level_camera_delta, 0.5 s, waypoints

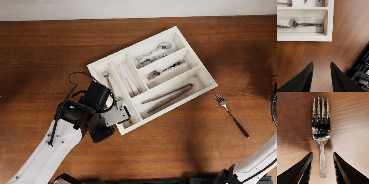R 569 872 312, 1 100 0, 98 -1 -21, 41. L -105 757 172, 17 98 9, 47 0 -88, 35. Camera 894, 0 93 37, 100 0 0

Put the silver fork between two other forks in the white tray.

R497506498498499501501 L500500500500500500501
